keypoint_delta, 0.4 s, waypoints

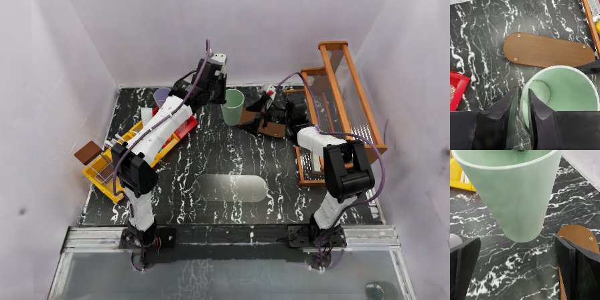R 58 743 578, -94 10 32, 33 7 94, 90. L -26 671 618, 30 59 75, 95 -13 -28, 8. Camera 947, -2 86 50, 100 2 0

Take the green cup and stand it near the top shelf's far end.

R500487506501499492494484495 L498490500496495504511493500
